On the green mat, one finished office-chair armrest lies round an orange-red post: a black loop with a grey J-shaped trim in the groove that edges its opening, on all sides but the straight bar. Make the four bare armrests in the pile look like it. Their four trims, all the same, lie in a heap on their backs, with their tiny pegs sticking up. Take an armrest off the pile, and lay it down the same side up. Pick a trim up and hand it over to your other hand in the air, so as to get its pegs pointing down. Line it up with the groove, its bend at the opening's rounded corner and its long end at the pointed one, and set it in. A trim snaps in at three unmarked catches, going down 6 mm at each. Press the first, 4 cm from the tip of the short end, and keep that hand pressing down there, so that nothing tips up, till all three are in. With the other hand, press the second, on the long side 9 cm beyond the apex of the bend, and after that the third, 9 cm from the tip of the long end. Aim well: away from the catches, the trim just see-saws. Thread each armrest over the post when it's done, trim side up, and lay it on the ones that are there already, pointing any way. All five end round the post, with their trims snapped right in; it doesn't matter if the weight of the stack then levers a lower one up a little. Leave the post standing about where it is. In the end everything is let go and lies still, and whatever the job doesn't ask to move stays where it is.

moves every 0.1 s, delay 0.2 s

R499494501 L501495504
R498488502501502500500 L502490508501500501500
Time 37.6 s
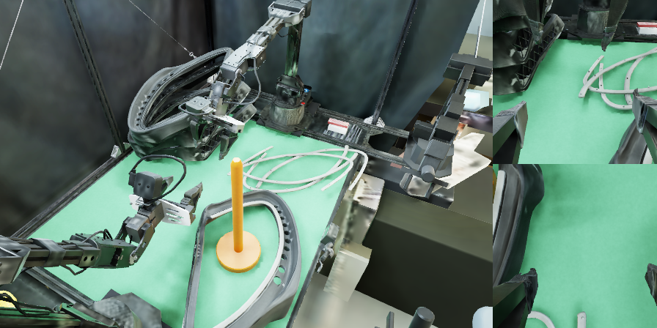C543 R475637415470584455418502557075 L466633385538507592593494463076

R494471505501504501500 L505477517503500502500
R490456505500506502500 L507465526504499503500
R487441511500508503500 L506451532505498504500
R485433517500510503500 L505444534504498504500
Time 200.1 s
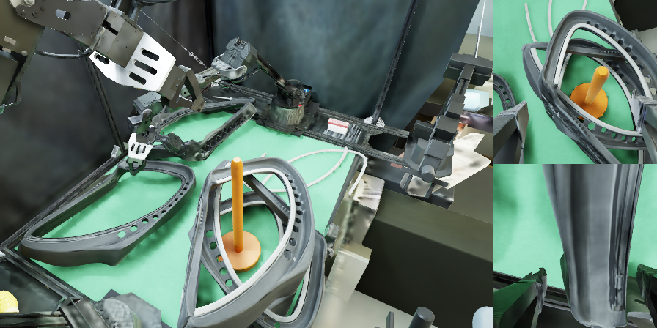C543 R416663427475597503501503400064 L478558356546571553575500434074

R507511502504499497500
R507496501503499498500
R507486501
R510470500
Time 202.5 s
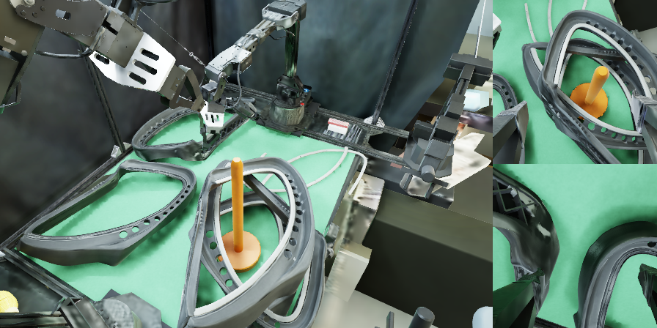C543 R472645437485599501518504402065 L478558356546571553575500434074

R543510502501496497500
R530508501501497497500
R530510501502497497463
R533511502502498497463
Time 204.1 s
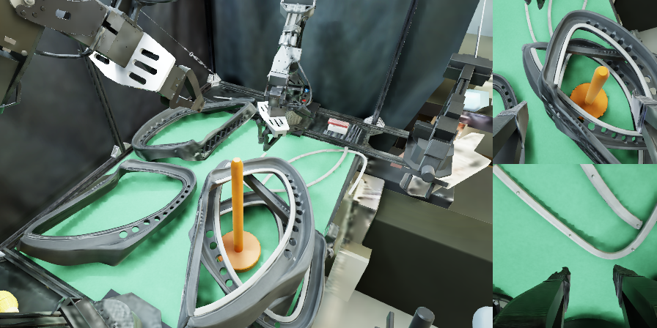C543 R519649435492600497529500404028 L478558356546571553575500434074

R537514490503497497500
R538515484504496497500
R535514479504497497500
R533513476503498496500
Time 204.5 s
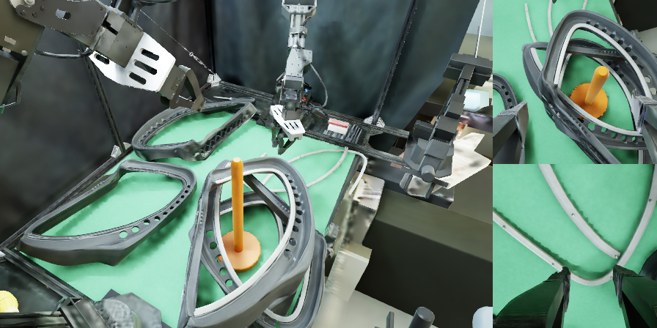C543 R529651432495600498532500405028 L478558356546571553575500434074

R528514477503498496500
R523515480503498497500
R517515483503499498500
R514514486502499498500
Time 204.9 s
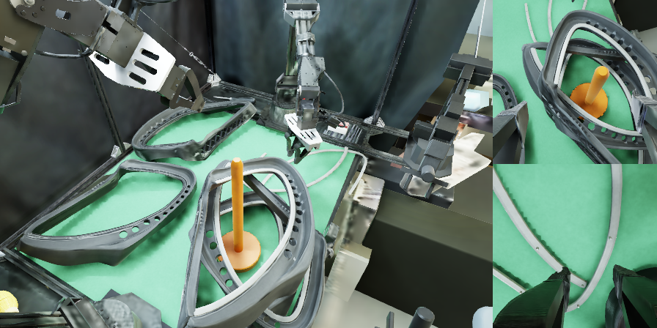C543 R540654423499600499535500406028 L478558356546571553575500434074

R512514489
R509514492
R507514494
R506514495
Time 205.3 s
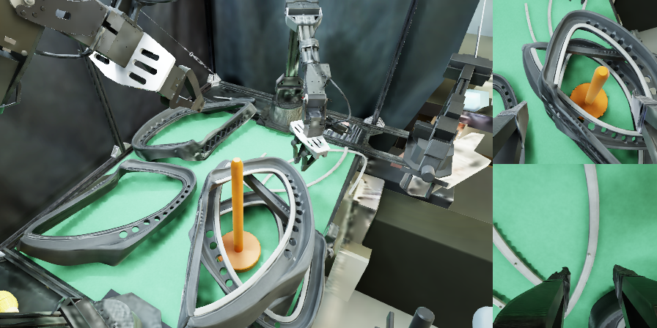C543 R543657420500600499535499406028 L478558356546571553575500434074

R505513495503500499500
R504514497
R502514499
R502512500
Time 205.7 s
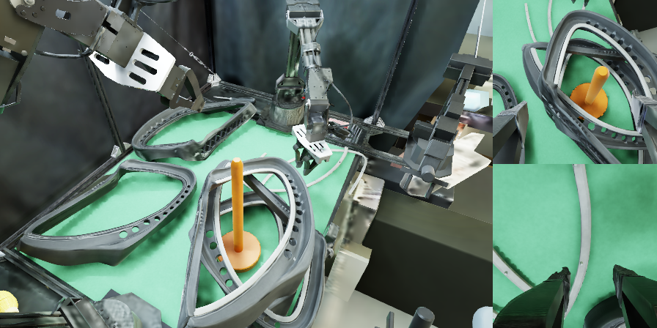C543 R544659418500600500535500406028 L478558356546571553575500434074

R502510501
R502510502
R501508501
R501509502
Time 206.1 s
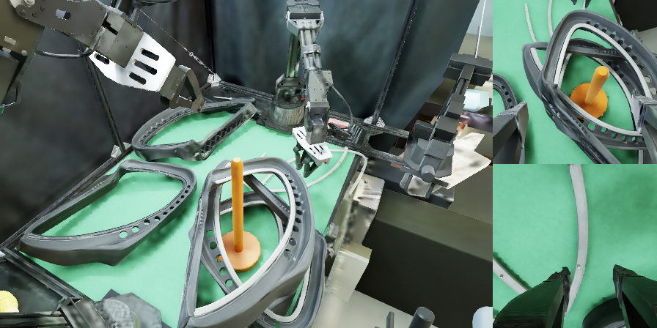C543 R544660418501600499535499406028 L478558356546571553575500434074

R501509502
R502506502
R500503500
R501502500
hold
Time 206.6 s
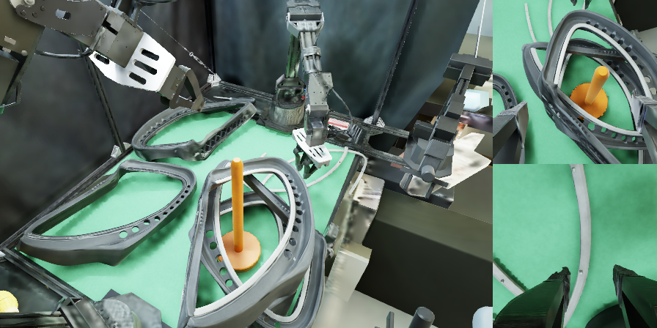C543 R545662418501600502535501406028 L478558356546571553575500434074

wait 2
R500503500
R500506499
R500514499
R500520501
R499524502
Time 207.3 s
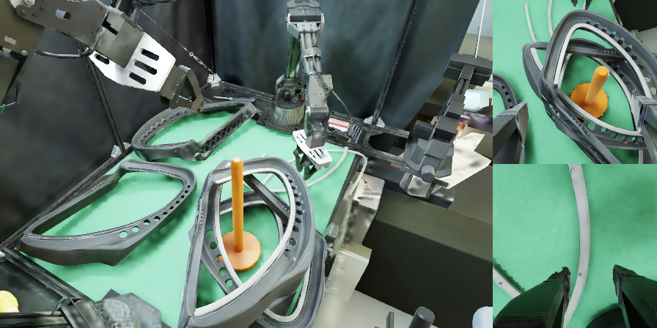C543 R545664418501600501535501406028 L478558356546571553575500434074

R500525503
R500522503
R500518503
R499515503
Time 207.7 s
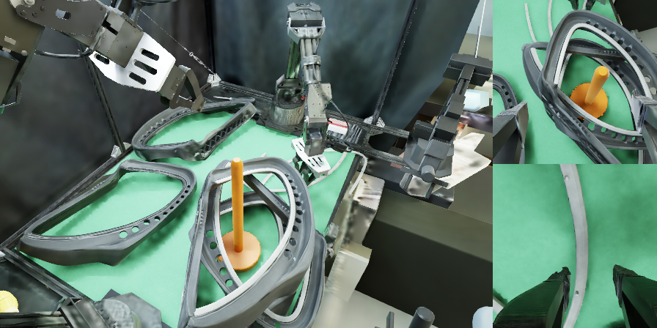C543 R545672417501600501535500406028 L478558356546571553575500434074

R499513504
R499511504
R500509505
R500506504
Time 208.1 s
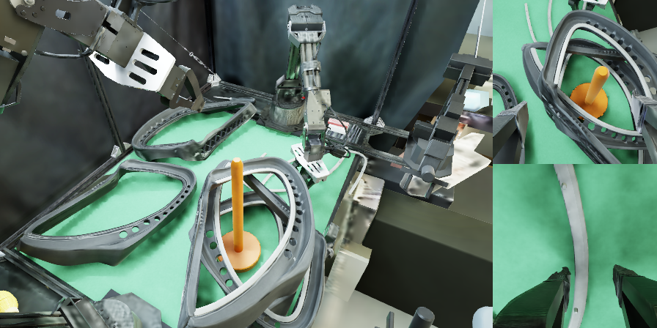C543 R545675417501600501535500406028 L478558356546571553575500434074

R500505504
R499504504
R499503504
R499502504
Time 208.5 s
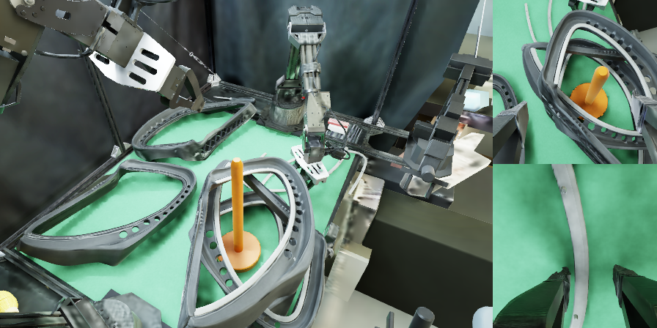C543 R545677417501600501535501406028 L478558356546571553575500434074

R499502504
R499502503
R499501502
R499500501500500500472
R499501501500500500472
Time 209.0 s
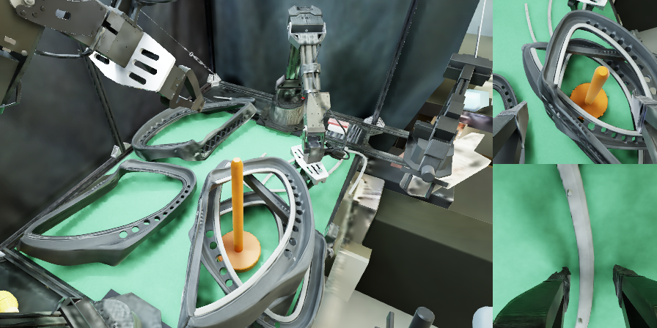C543 R545677418501600502535501407028 L478558356546571553575500434074

R499500500499500500485
R499500500500500500490
R500498499500500500490
R499497499499500500490
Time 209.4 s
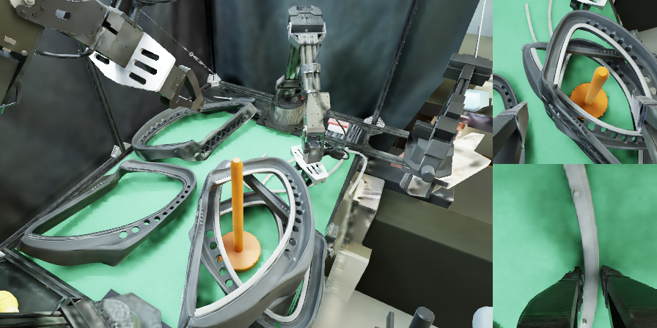C543 R545677418501600502535501407011 L478558356546571553575500434074

R499494499
R500490499
R500481499499501500490
R500475499
R501468498499502500490
R502463498498503500490
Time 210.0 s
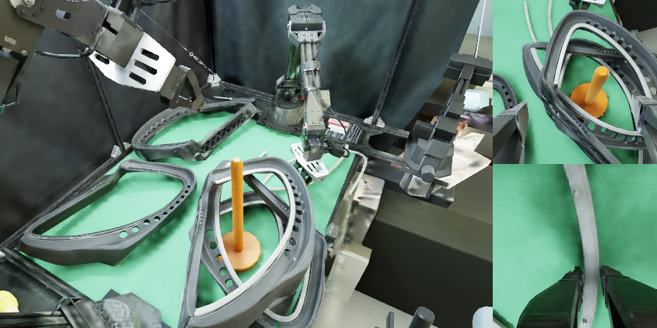C543 R545674419501600503535502407011 L478558356546571553575500434074

R503456500498503500490
R505452501498502500490
R506453502498502500490
R506457502498502500490
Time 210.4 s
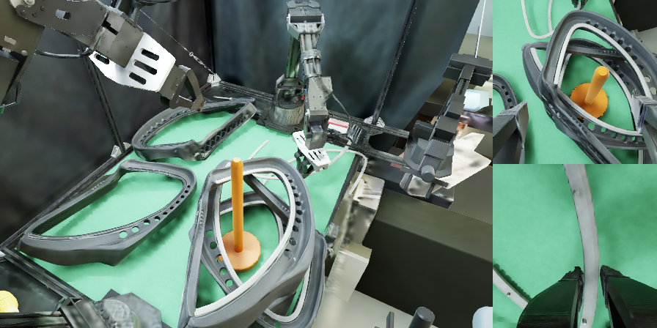C543 R545660421501600503532503405011 L478558356546571553575500434074

R505466501498502500490
R504474499
R502484498
R502490497
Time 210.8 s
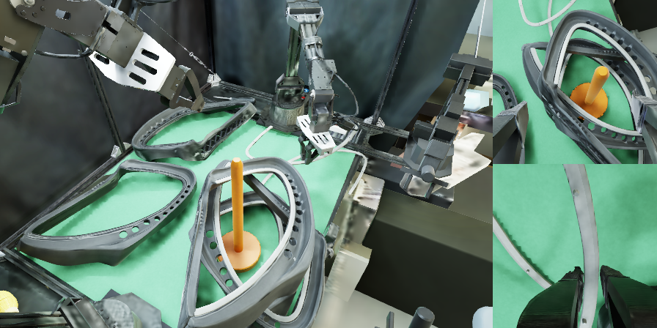C543 R546651423501600504530503405011 L478558356546571553575500434074

R502492497
R501493496
R501493495
R501495497
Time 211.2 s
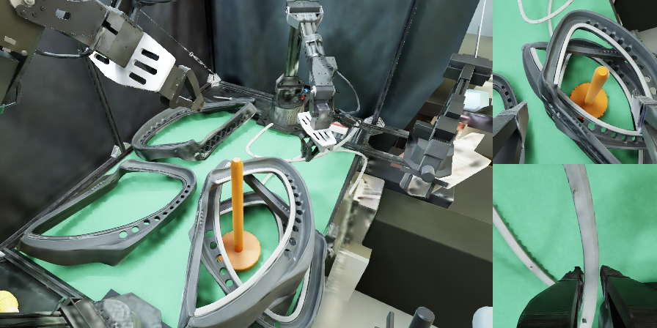C543 R547650423501600503530503405011 L478558356546571553575500434074

R502497498
hold
hold
hold
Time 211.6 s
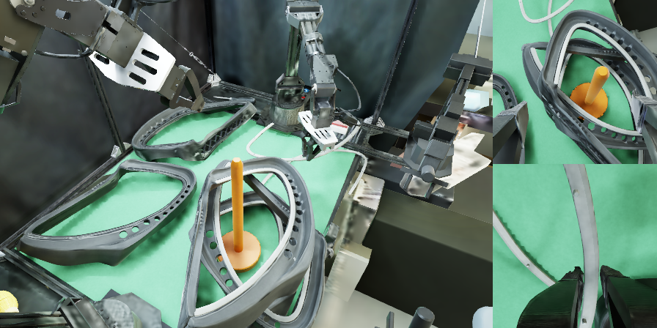C543 R547649422501600502530502405011 L478558356546571553575500434074

hold
R496495500498500501490 L501498502502500498500
R494490501496499502490 L502497505503500497500
R487479504493497505490 L502495513506499495500
R482472506492496507490 L503494518509498493500
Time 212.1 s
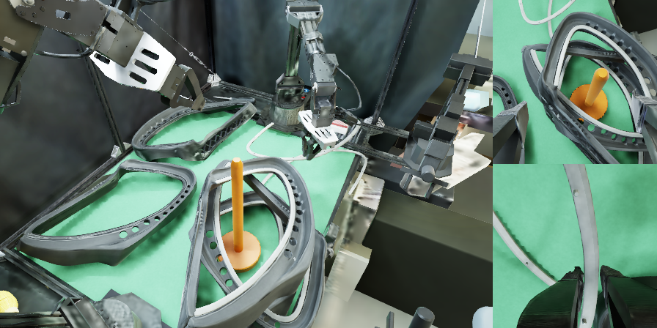C543 R546646422500600499530499405011 L479557357548569554575500434074

R486482507495497505490 L502495514507498494500
R484481507495497505490 L503495514507499494500
R480477506493496507490 L503494518509499493500
R477473507492496508490 L504493521510498492500
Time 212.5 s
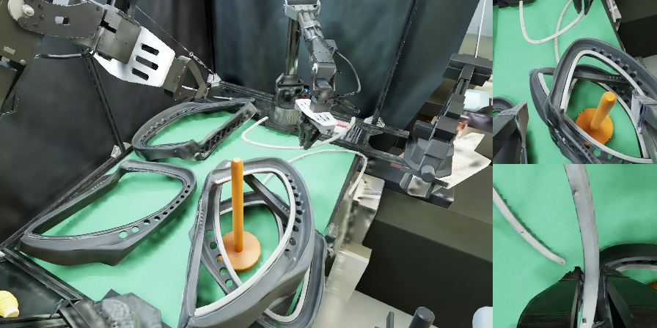C543 R543637422494599489535492407011 L480554362552560561576500435074

R476471505491496509490 L504492521511498491500
R474470503492496509490 L505492520511499491500
R475472501492496509490 L504492520511498492500
R475470497491496509490 L504492520511498492460
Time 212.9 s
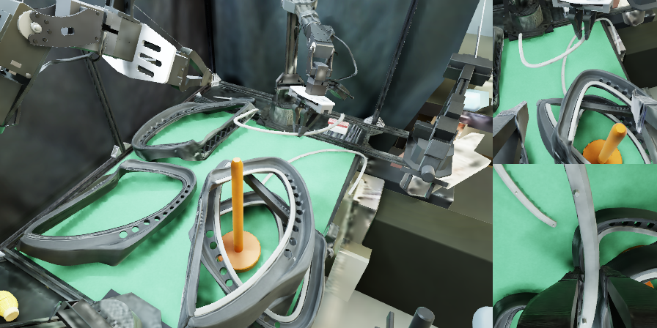C543 R535623423485595474543483411011 L481551370557544570577501437074

R475467493490496509490 L505491521511498491460
R476467491490496509490 L504491520511498491470
R476467490490495509490 L504491521511498491489
R476466489490495510490 L504491521511498491500
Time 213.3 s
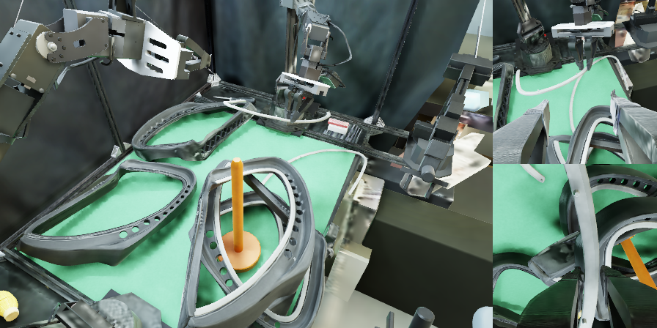C543 R529613422478590463549478416011 L483548376559530575578502438035

R476468490491496509490 L505492520510498491500
R476467489490496510490 L505493519509498492500
R477466489490496510490 L507494520509498493500
R478468489490496510490 L506496520507498495500
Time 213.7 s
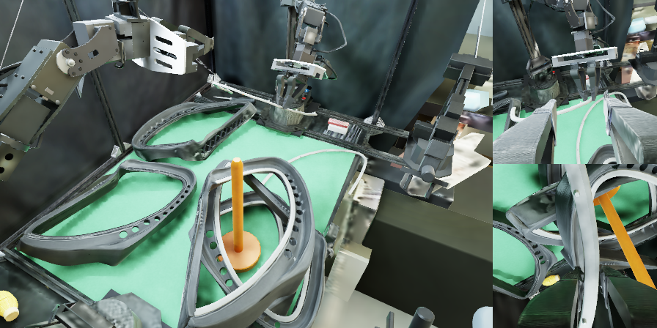C543 R523601419472583451557473423011 L485544382560512579580502439033

R477467489490496510490 L506499518505498496500
R477466488490496510490 L507500516504499497500
R478469489491497510490 L507500513503499498500
R478469489491497510490 L505501510
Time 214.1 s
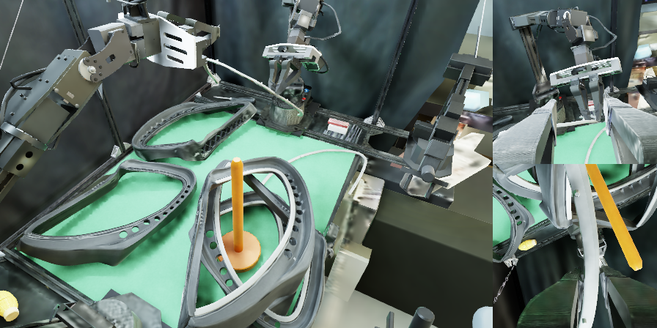C543 R516587415466570437566470431011 L487542388559502581581502441033

R478465488490497511490 L504502506
R479468489490497510490 L504501504
R480469489490497510490 L503500502
R479466488489497511490 L503499500
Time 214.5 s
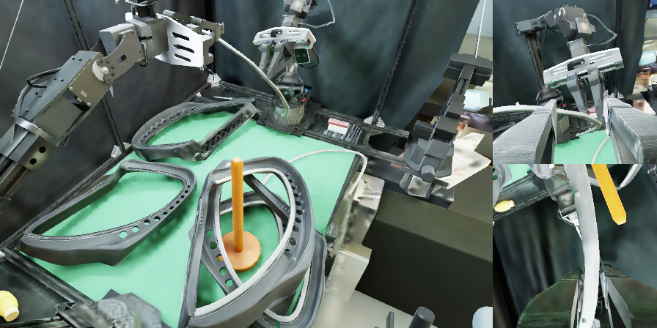C543 R510575412462558428573470438011 L488543391558502582581503442033

R481469489491498510490 L501497499
R481468488490498510490 L502498499
R481468486490498511490 L501497499
R481473487492498511490 L501497499
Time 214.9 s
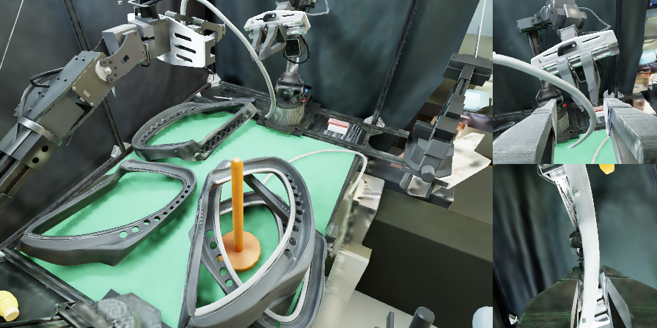C543 R506564410460545420578471444011 L488543391558502582581503442033

R481472487491498511490 L501498499
R480468486490498512490 L500498500
R482472487491499510490
R483472487491499510490
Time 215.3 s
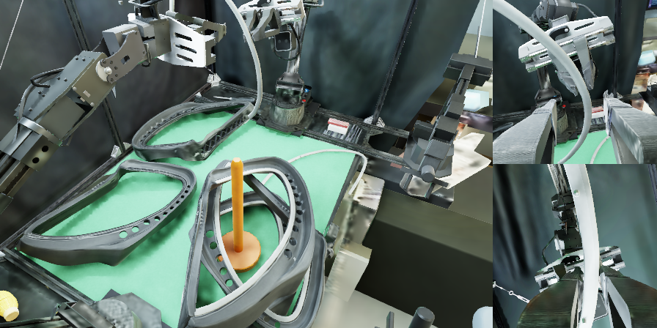C543 R502552406458529414584476451011 L489543391558501581581502442033

R484473486491499510490
R484474487491500510490
R487483491494500506490
R489487491496500506490
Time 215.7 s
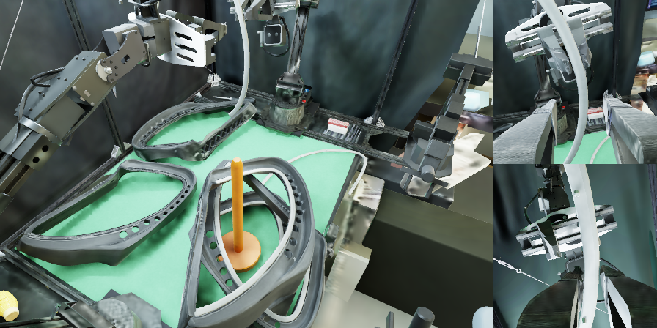C543 R498541402458513410587480456011 L489542391558501581581502442033

R488488492496501505490
R488489492496501505490
R489491493497501505490
R489493494498501505490
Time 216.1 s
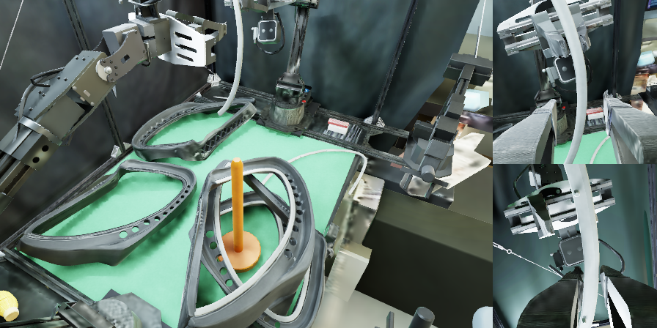C543 R497536401458507410589483457011 L489542391558501581581502442033

R490494495498501504490
R491496494498501503490
R490495495498501503490
R490495494498501503490
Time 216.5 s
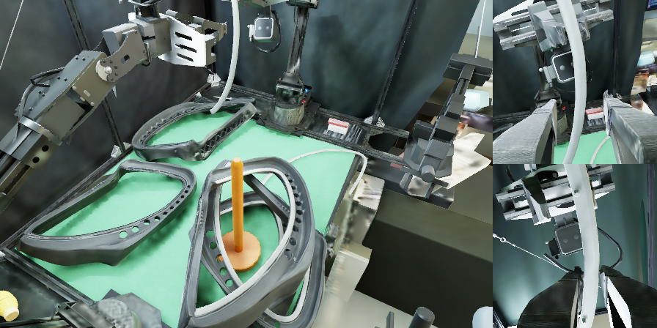C543 R496533400458503409589484458011 L489542391558501581581502442033

R489497496499501503490
R490499497
R492501497
R492502497
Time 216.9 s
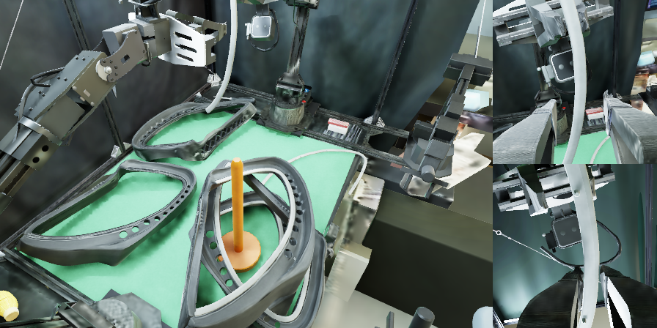C543 R495531399459500409590485459011 L489542391558501581581502442033

R493501497
R493503497
R494500499
R496501499
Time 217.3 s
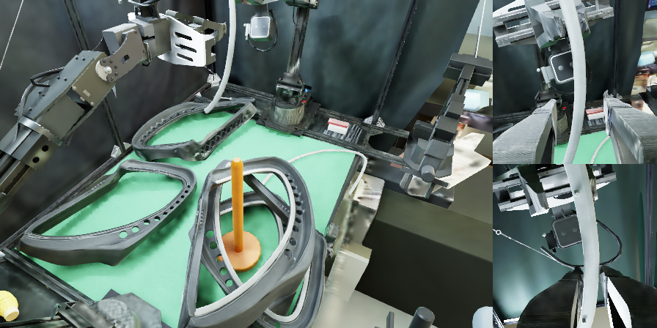C543 R494531399458500409590486459011 L489542391558501581581502442033

R498500499
hold
hold
hold
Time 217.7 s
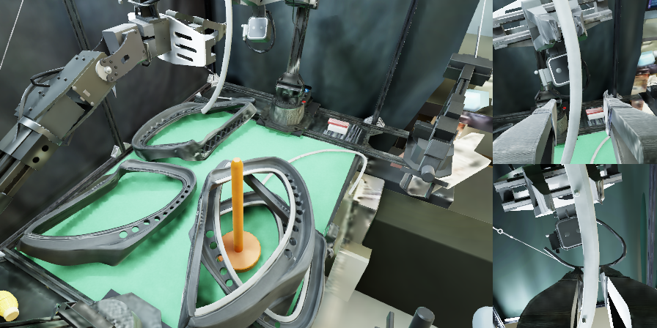C543 R493532398458500409590486458011 L489543391558502581581502442033

hold
L502500502
L504500505
L507498510
L510498512500500499500
L508498509
L508498507
L507496506
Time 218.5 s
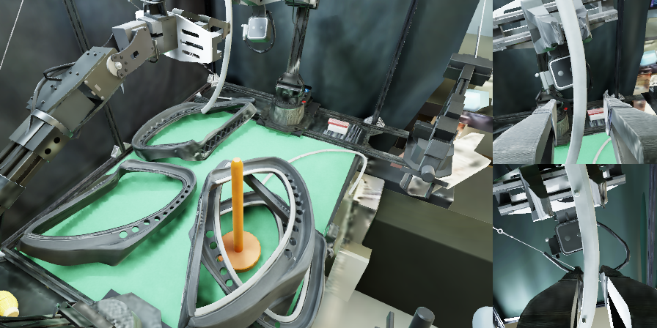C543 R493532398458500409590486458011 L491543395558502582582502442033

L508497506
L508497504
L506497502
L507497502
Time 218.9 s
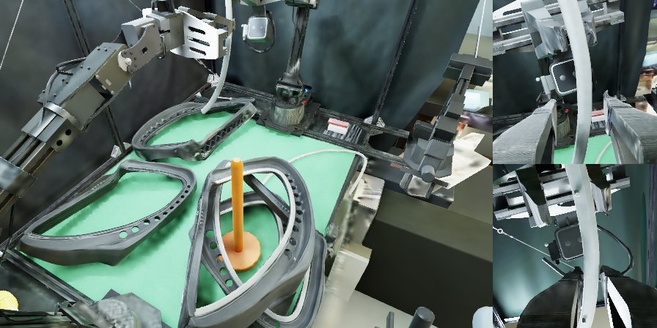C543 R493532398458500409590486458011 L493543398557502582582502443033

L507497503
L507497501
L505497499
L504496498
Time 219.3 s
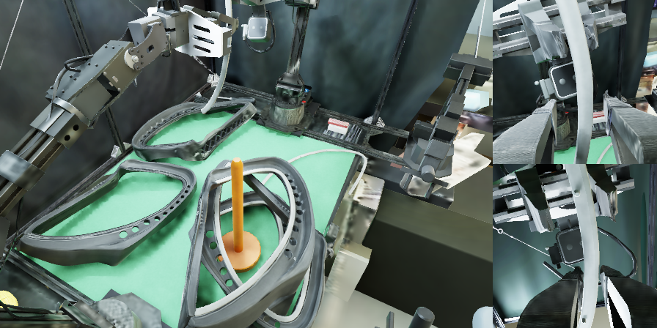C543 R493532398458500409590486458011 L494543400557502582582502443033

L503497498
L502496497
L502496497500501498467
L503497498500501499467
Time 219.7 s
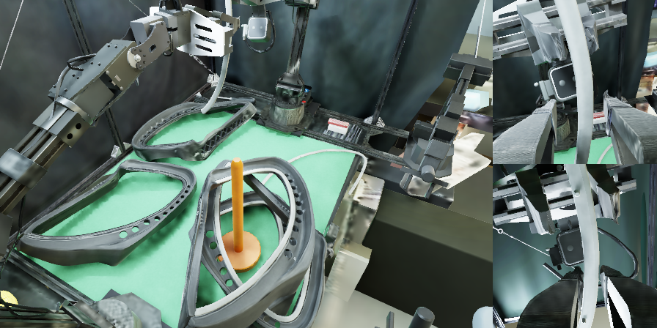C543 R493532398458500409590486458011 L494543400557502582582502443033

L501498499500500499481
L500498498500500500489
L500499499500500500489
L500498499501500500489
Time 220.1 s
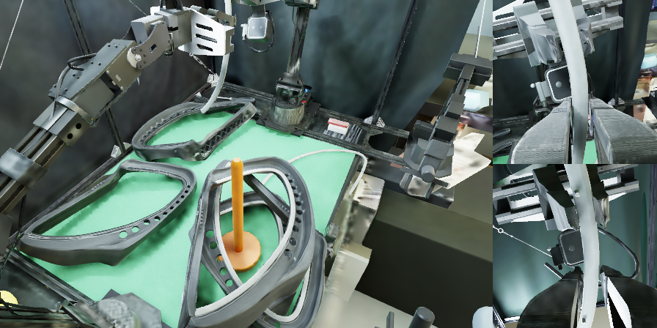C543 R493531398458500409590486458011 L495543400558502582582501442011

L500498499
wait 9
R500501500500500500540
R499501500500500500540
R500501501500500500540
R501501502500500500521 L499503501
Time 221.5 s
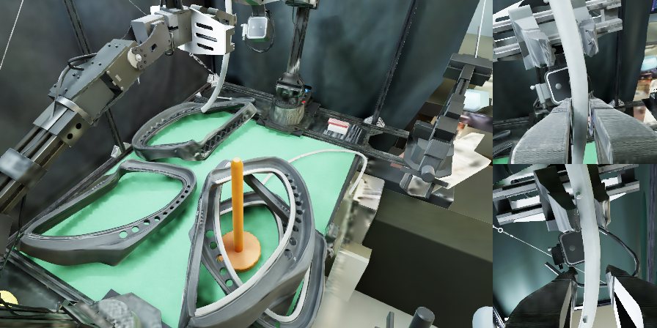C543 R493531398458500409590486458038 L495542400558501581581501442011

R504502508500500500507 L497503498
R506501514 L494503496
R509500522498500498500 L490511492496500503490
R510501526498501495500 L487519490494500505490
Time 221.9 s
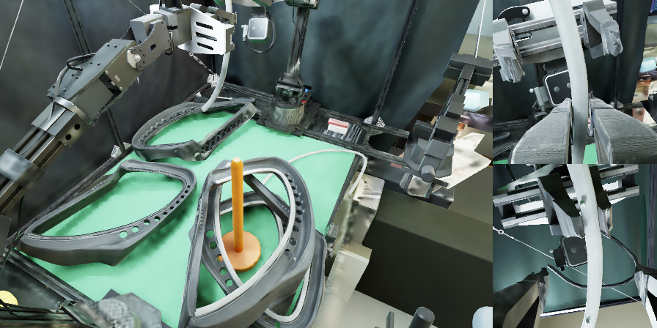C543 R494532400458500409590486458059 L495541398558500581581501442011

R507504525496501491500 L482531490490500509490
R504507523496501488500 L479538490488501511490
R501506515497501491500 L485534495489500509490
R497509513497502489500 L486535495489500509490
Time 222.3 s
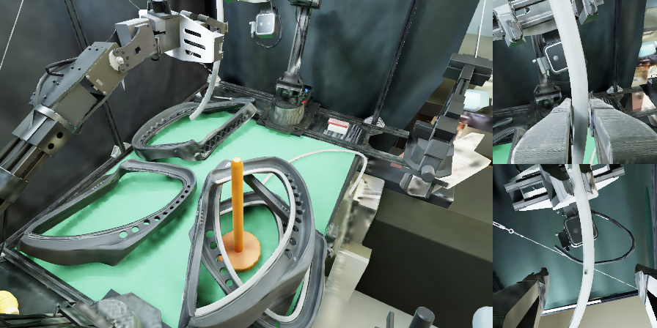C543 R497533408457501410588476458059 L490547394559511580580505441011

R495510513495502486500 L485541495487501511490
R495510511496502488500 L484538497488501510490
R495510511496502487500 L483540497487501510490
R494511512495502485500 L483543495486501511490
